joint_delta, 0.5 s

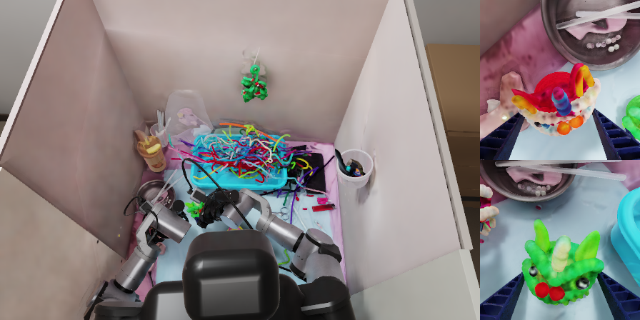R joints -46 -16 49 -73 -42 47 -100, 429 88 29, 33 56 -76, 86 -50 0, 89. L joints -22 24 -26 -110 10 105 12, 350 213 57, 25 23 -94, 68 -73 1, 87. Camera -20 -38 1319, 44 -2 -90, -7 -100 -1

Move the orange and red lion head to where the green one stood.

R484494535524479470509495 L500500500500500500500496
